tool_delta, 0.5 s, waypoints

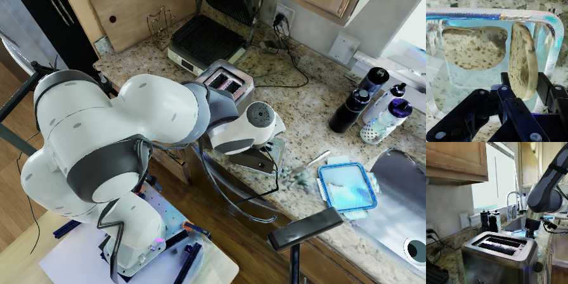R 134 897 423, 7 98 19, -94 0 33, 34. Camera 984, -1 90 45, 100 1 0

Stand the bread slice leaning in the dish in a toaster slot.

R500500500500500500478
